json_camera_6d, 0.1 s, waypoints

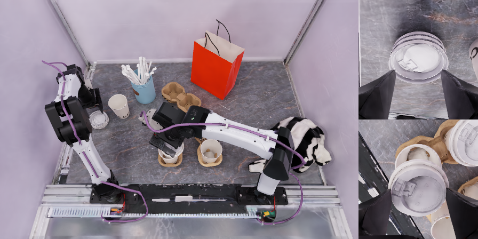R -32 90 828, -41 27 87, 42 -79 44, 77. L -405 -32 1048, 1 40 91, 94 -31 13, 63. Camera 953, -3 -49 -87
{"right": {"position": [-0.032, 0.090, 0.828], "rotation": [-0.809, -0.549, -0.210, 0.421, -0.790, 0.445], "gripper": 0.077}, "left": {"position": [-0.405, -0.032, 1.048], "rotation": [-0.340, -0.859, 0.383, 0.941, -0.313, 0.131], "gripper": 0.063}}

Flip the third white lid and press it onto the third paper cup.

{"right": {"position": [-0.031, 0.092, 0.832], "rotation": [-0.815, -0.542, -0.206, 0.416, -0.794, 0.443], "gripper": 0.074}, "left": {"position": [-0.402, -0.022, 1.043], "rotation": [-0.345, -0.834, 0.430, 0.938, -0.318, 0.138], "gripper": 0.062}}
